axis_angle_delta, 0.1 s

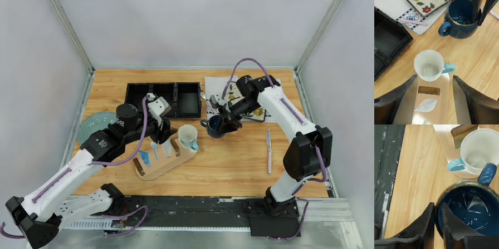R 237 -92 212, -28 78 -56, 96 21 -19, 7. L 220 80 283, 55 -75 -36, -80 -60 1, 44. Camera -167 10 952, 50 2 -86, 1 -100 -1

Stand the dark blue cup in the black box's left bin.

right gripper: 0.0
left position: 1.0 -3.2 0.0; rotation: -0.11 -0.19 -0.98 16.7; gripper: 4.5
